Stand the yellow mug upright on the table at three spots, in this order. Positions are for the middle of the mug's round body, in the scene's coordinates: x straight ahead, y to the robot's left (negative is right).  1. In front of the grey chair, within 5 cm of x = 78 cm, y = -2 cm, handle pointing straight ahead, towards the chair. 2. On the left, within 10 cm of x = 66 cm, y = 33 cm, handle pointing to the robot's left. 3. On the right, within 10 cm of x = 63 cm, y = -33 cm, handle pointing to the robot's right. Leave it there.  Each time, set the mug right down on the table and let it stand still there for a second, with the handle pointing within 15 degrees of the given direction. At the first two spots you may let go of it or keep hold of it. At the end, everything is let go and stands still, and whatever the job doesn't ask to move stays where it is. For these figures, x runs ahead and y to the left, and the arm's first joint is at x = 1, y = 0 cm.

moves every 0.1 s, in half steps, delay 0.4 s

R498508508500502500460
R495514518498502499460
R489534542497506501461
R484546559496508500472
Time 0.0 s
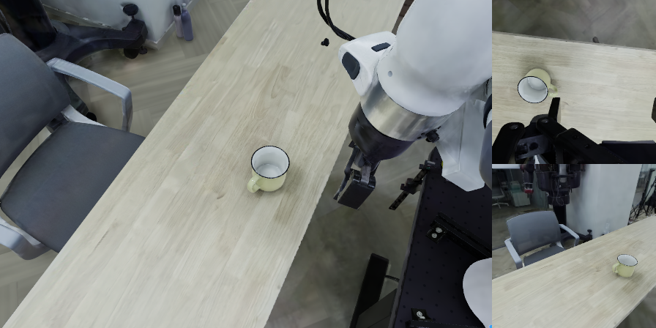C559 R539626320491599507466504406088e656538278

R480568583494510499482
R475578591494512499492
R474584598493514501500
R474582593493514501500
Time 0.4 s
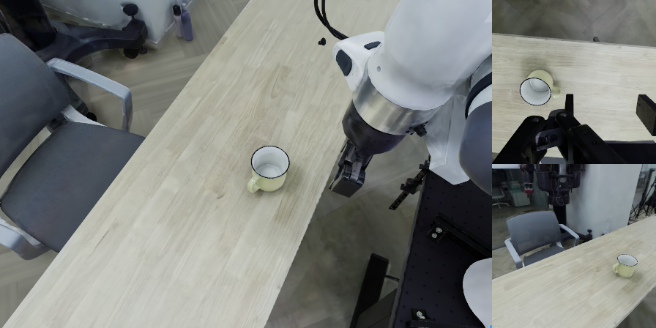C559 R537632327492599506462502407055e650535281

R475580587493512501500
R474582586493512501500
R475586580493514501500
R476584578490514501500
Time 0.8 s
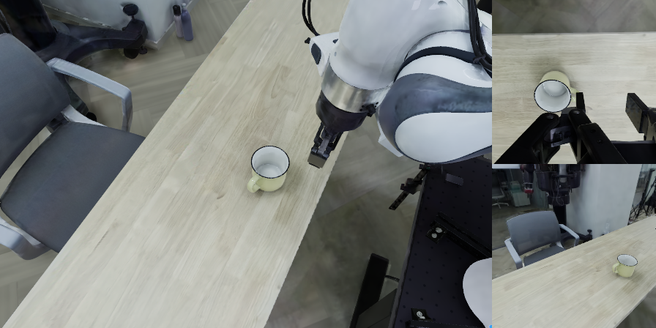C559 R534647344493600502454498411046e633532290

R476584573490514501500
R477582572492514502500
R478582565494514503500
R479580559492514502500
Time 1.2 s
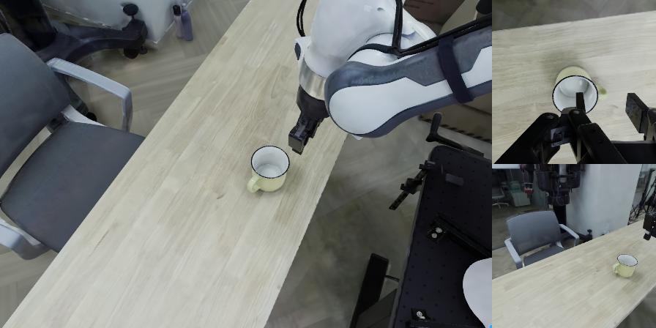C559 R530667363493600496444493417046e610534305

R483566548492510502500
R485554540495508502500
R490532522496506503500
R492520514
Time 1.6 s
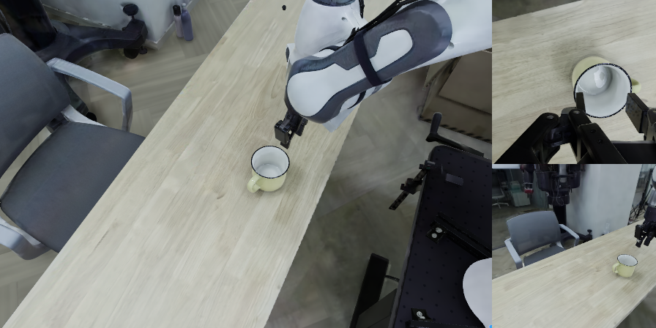C559 R526684376491599491436488424046e594542316

R494508506
R496502503
hold
hold
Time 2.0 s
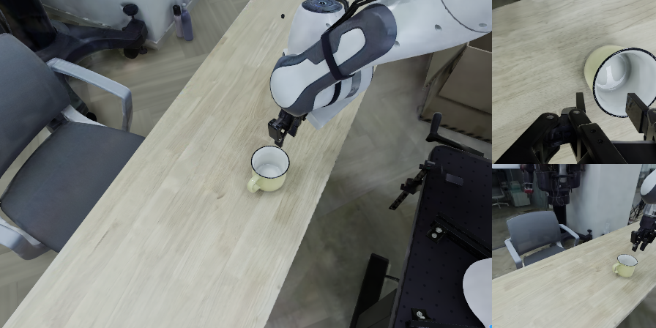C559 R525692382490599489433485428046e587548323

hold
R498510499
R499522497
R498544495
R497558494
R492562493
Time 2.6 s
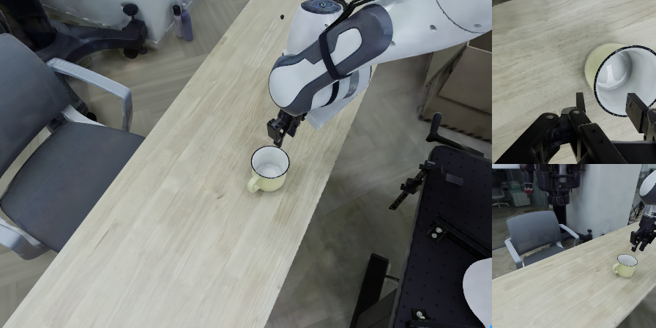C559 R524693382490599489433485428046e586549324

R490560497
R492544498500502500460
R496532500500502500460
R496512500500500500460
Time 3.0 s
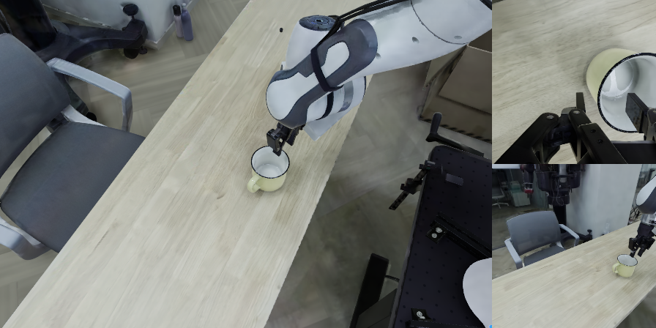C559 R524702380490599489433485428046e583552327

R497502501499500502467
R499498502499500502477
R500500500500500500487
R500490500500500500490
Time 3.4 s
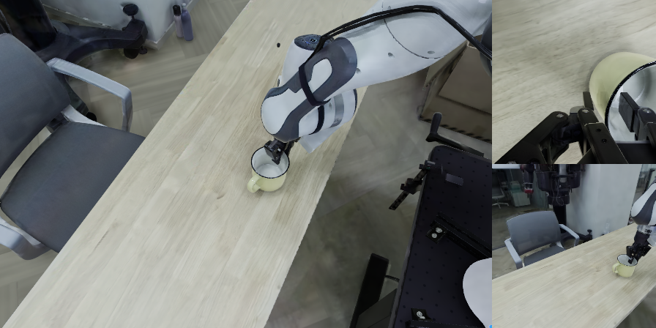C559 R523711380490599489432485428023e579558330

R500482500500500500490
R500460500500500500490
R503444499
R501450498
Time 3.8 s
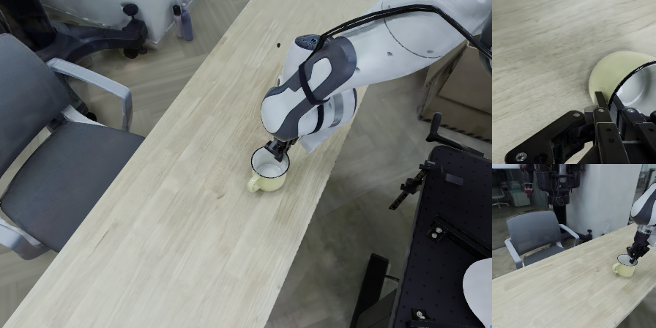C559 R523710380490599489432485428010e579558330

R502468496
R502492501
hold
R502496501
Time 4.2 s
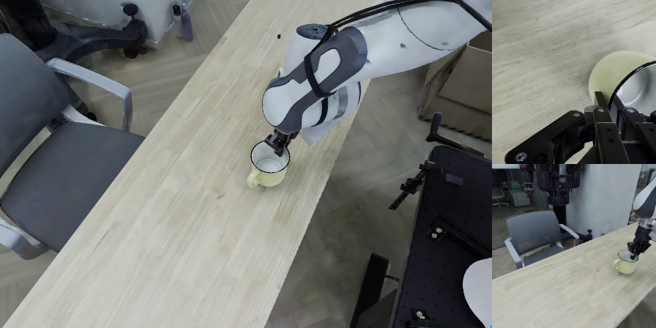C559 R523701380489599489432484428010e582554328

R500496500
R500496500
hold
hold
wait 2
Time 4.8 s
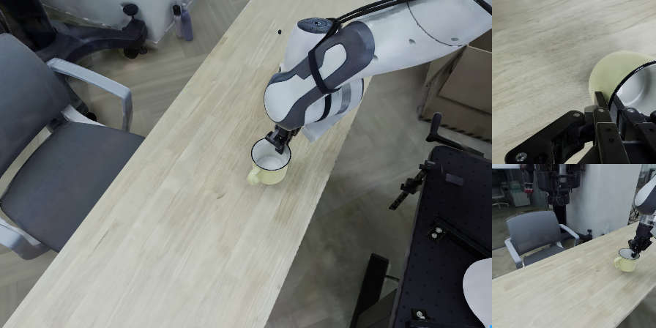C559 R523701380490599489432485428010e583552326

hold
R492500498500504500490
R482500495500510500490
R457500490500522500490
R439500487502532501490
R413504480502544501490
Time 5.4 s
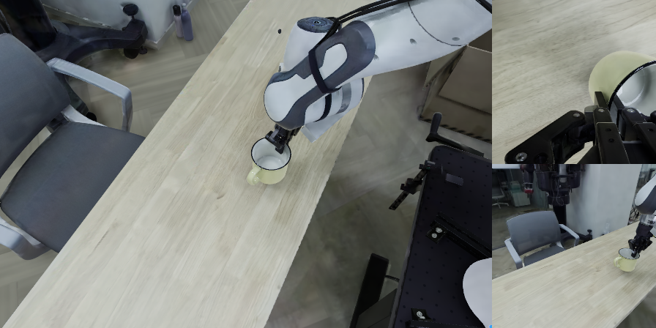C559 R523700380490599489431485429010e582552326

R399504472500554500490
R386504472500558500490
R385504474503558499490
R385504474503558499490
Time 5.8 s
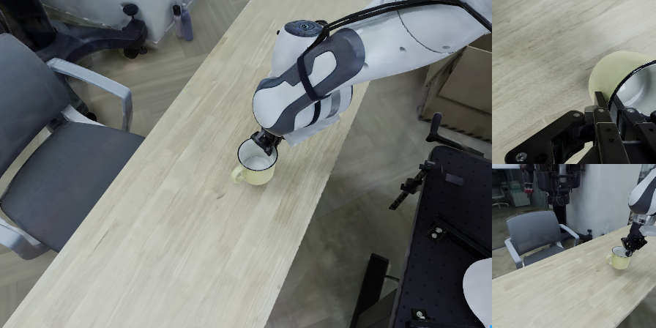C559 R514700377488599491419485443010e579554324

R383504473501558498490
R380508473500558500490
R383514477500556500490
R401526480500546500490
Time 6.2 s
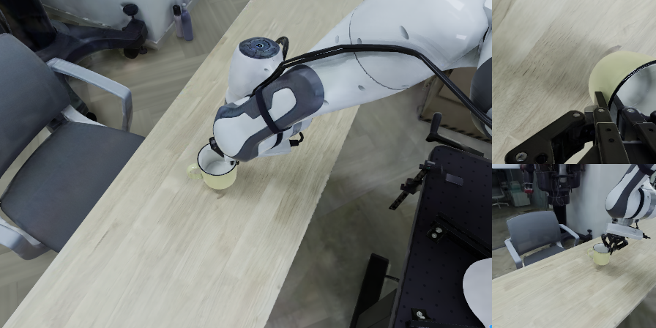C559 R488700369485599498402485487010e567561315

R416532484501538498490
R446532495500526500490
R464530499500514500490
R486524501500506500490
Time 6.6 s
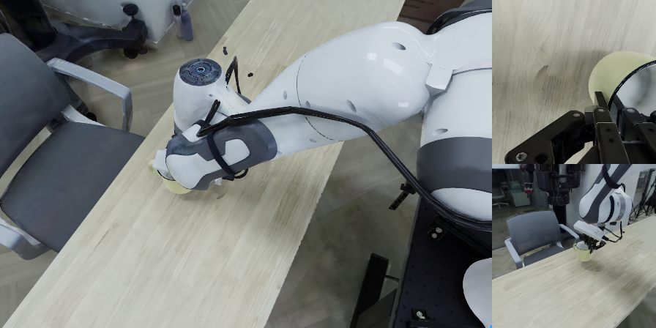C559 R467701364485599503404485522010e558571308

R494520503
R496516503
R499516502
R496512503
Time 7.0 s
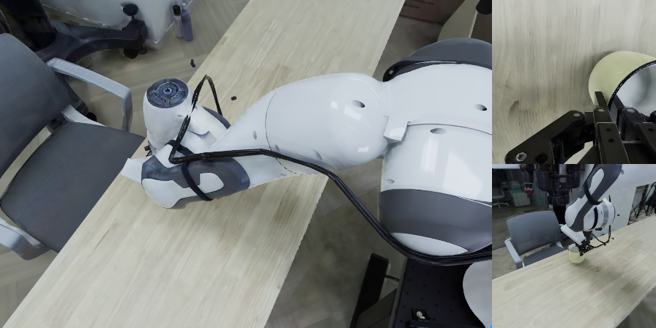C559 R457707361487599506409486538010e552582305

R496512503
R496510503
R497510501
R497510501
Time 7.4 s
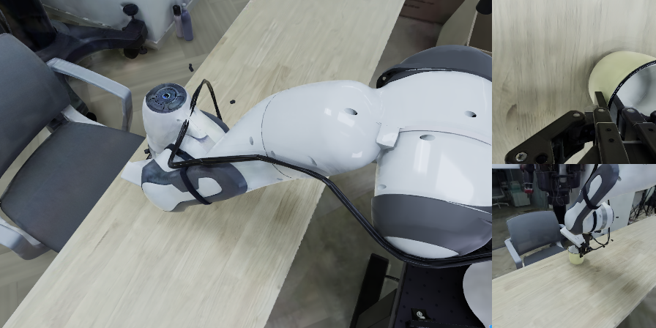C559 R457710361487599506409486538010e551584305

R497508501
R497508501
R500508500
R500508500
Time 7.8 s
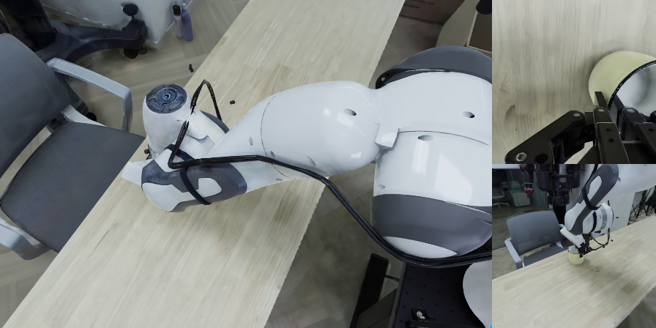C559 R457710362487599506409486538010e551584305

R500508500
R500506500
R500506500
R503506499
R503506499
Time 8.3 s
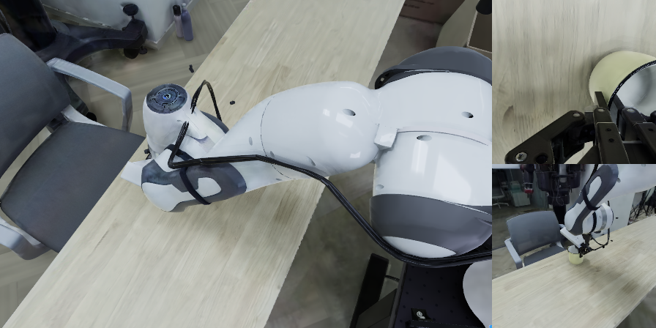C559 R457710362486599506409485538010e551584305

R503506499
R503506499
R503506499
R503506499
R503506499
R503506499
R503506499
R503506499
R503506499
R503506499
R503506499
R503498499
R503490499
R502472488500494500490
R503454477500488500490
R501444448500472500490
R502450430500458500490
R501472402500442500490
R498482390500432500490
R494490378500426500490
R489490378499426502490
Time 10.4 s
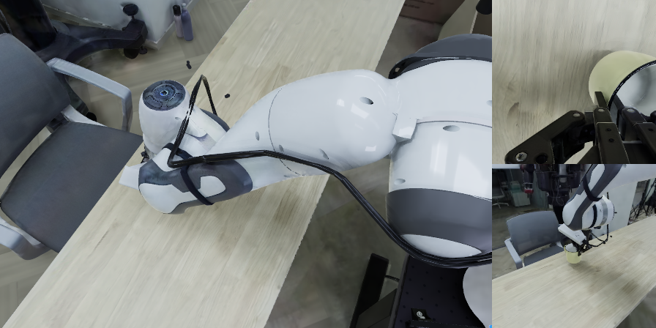C559 R456703352486599503403486519010e553577303

R486490376499426502490
R482490374500424500490
R478496377500426500490
R474500376500428500490
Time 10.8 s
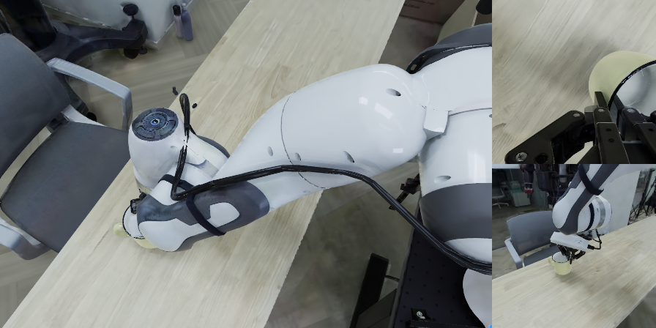C559 R455702330486599496405486473010e556572300

R474514397500440500490
R478522415500452500490
R485522448500468500490
R489522469500482500490
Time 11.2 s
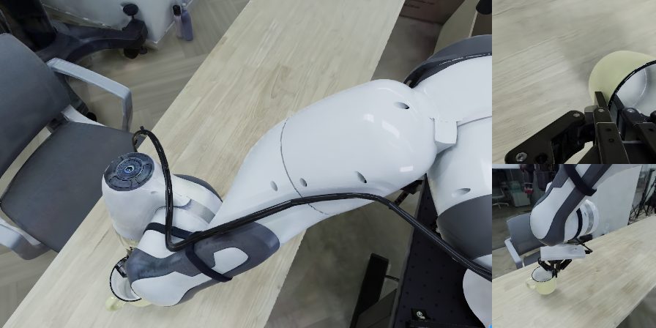C559 R452702303490599489434485426010e555572297

R494514490502492501490
R496510498
R498504504
R499504502
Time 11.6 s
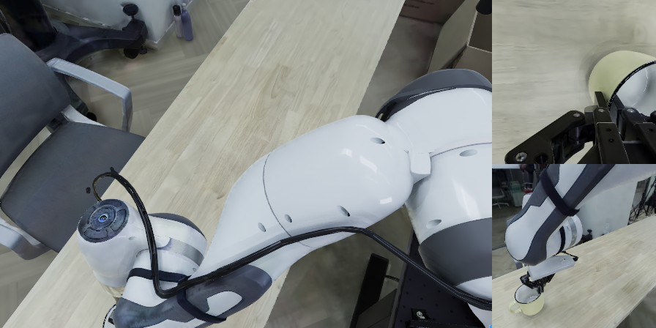C559 R448707287494599486459485410010e552579294

R499504502
R499508502
R499508502
R499508502
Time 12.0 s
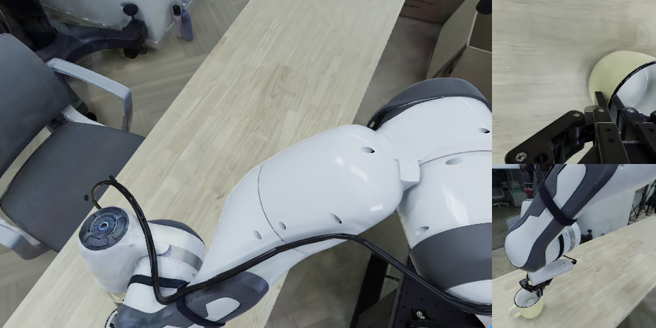C559 R448710286494599486461485409010e551581294

R499508502
R502508501
R502508501
R502508501
R502508501
R502508501
R502508501
R502508501
R502506501
R502506501
R502508501
R502508501
R502508501
R502506501
R502506501
R502508501
R502508501
R502508501
R502498501
R502490501
R509472512501506498490
R517456523501514498490
R537446550500530500490
R550450566500542500490
R570472593502560501490
R578482604502572501490
R583490611502576501490
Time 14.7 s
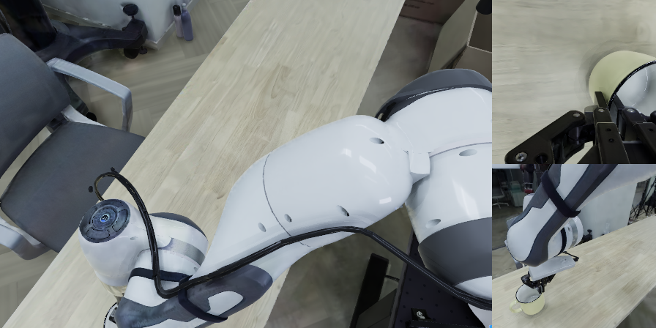C559 R449706290494599486454485413010e553577294

R581492610502578501490
R573490608502578501490
R570490606502578501490
R566490604500580500490
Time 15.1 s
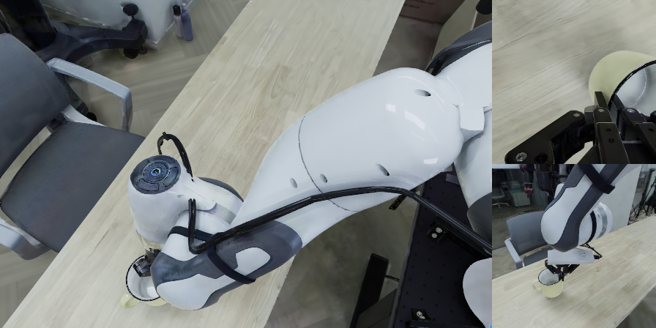C559 R465702312488599492415486449010e561564297

R561490606502580501490
R556492606502578501490
R552492606502578501490
R547494610500578500490
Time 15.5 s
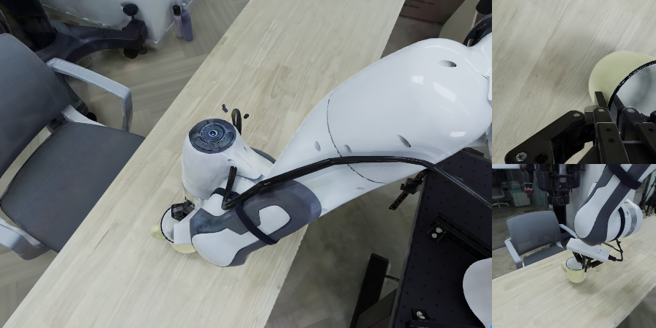C559 R480701336486599500401486506010e565559299

R544494615500578500490
R539494617500578500490
R536492618500580500490
R534494621501580498490
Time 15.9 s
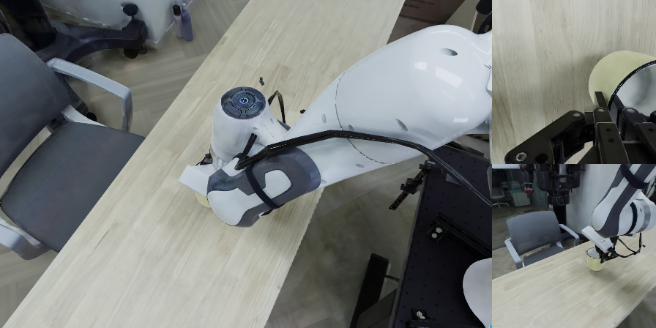C559 R491701356488599508417485554010e565559300

R531494626501578498490
R529500630500576500490
R528504632500576500490
R525514614500564500490
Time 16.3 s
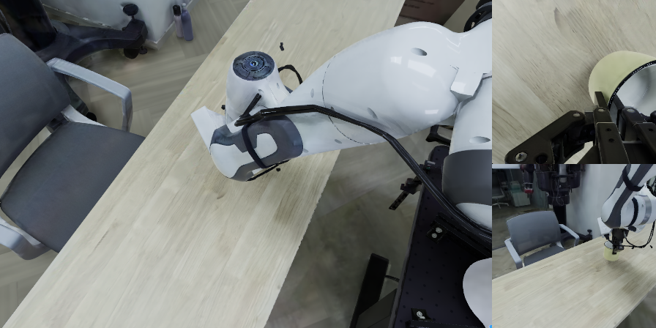C559 R500701380494599514462485591010e561564303

R517520594498550499490
R506524556500532500490
R504520539500520500490
R499512515500510500490
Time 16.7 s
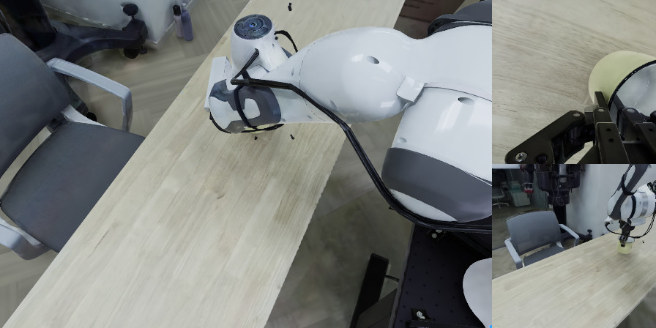C559 R508703410504599515522485596010e556577312

R498508504
R496504503
R497504501
R499504502
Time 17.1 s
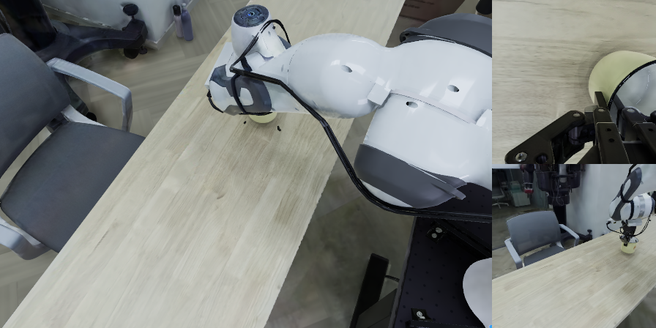C559 R510709418506599514537485592010e554586318

R499508502
R499508502
R499508502
R500506500
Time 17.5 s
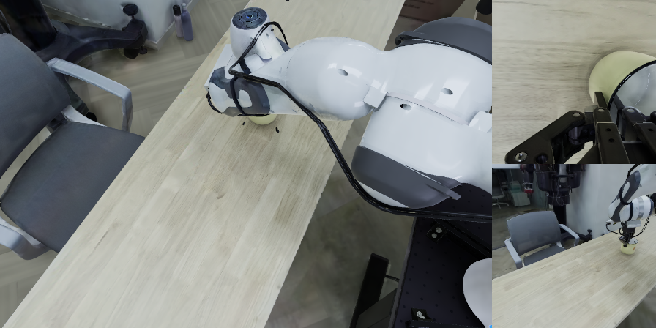C559 R509710419507599514538485591010e553588319

R500506500
R500506500
R500506500
R500506500
R500506500
R500506500
R500506500
R500506500
R500506500
R500506500
R500506500500500500537
R500504500500500500537
R500500500500500500536
R499488502501500503526
R499470497499502502517
R501458494500500500507
R498432487
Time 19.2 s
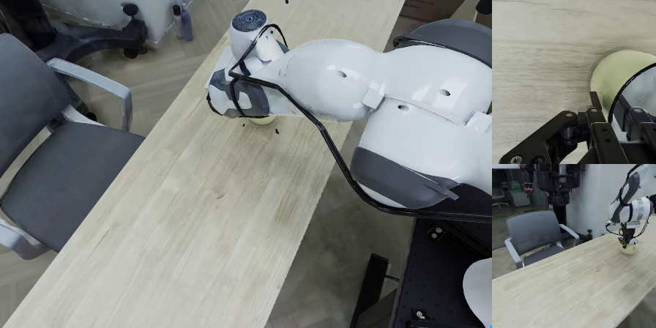C559 R509712418507599514538485591025e553588319

R498414483
R501410482
R503416486
R504444489
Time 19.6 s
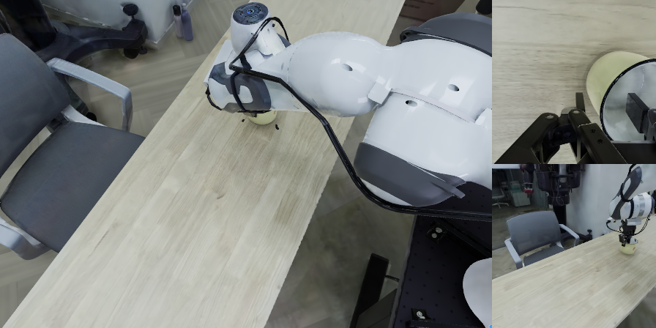C559 R509706419506599514538485591047e554584318

R503462490
R504484493
R505492496
R505496496
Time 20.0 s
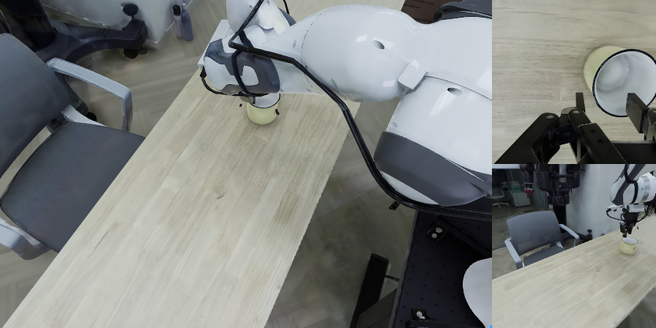C559 R507689416505599514538485591047e557575313

R504496497
R504494497
R504496497
hold
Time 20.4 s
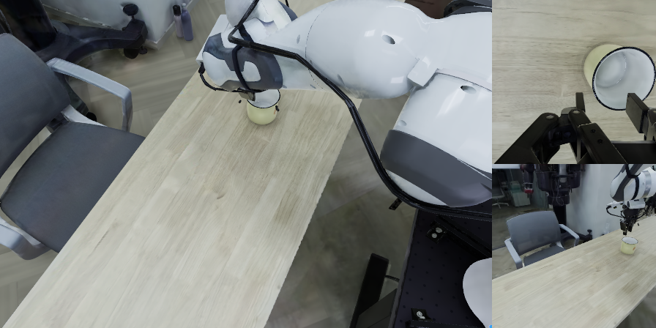C559 R507687415506599514538485591047e558573312

hold
hold
hold
hold
hold
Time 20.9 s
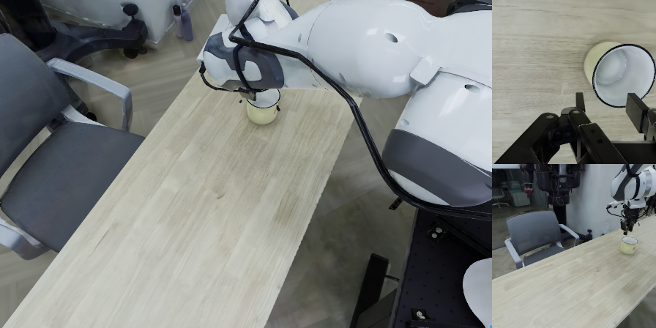C559 R508686415506599514538485591047e558572312

hold
hold
hold
hold
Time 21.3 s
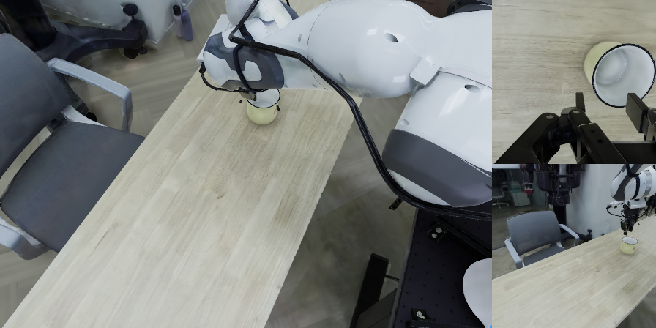C559 R508686415506599514538485591047e558572312

hold
hold
hold
hold
